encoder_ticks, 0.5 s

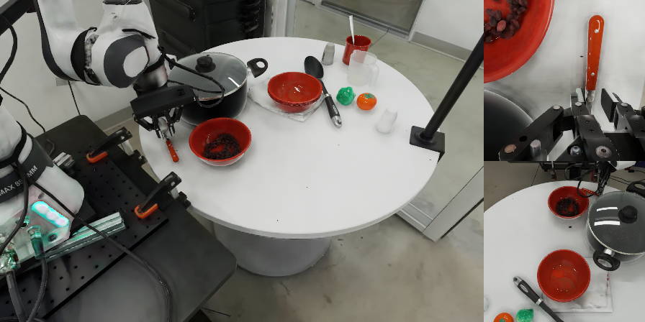R joints 19 31 -4 -159 -8 191 -45, 319 97 38, -1 -1 -100, -94 34 0, 26. Camera 60 -468 576, 46 47 -75, 69 -72 -3
2268,2399,1998,235,1952,4219,1530,26

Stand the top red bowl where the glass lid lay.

2119,2165,2050,223,1956,4006,1528,21
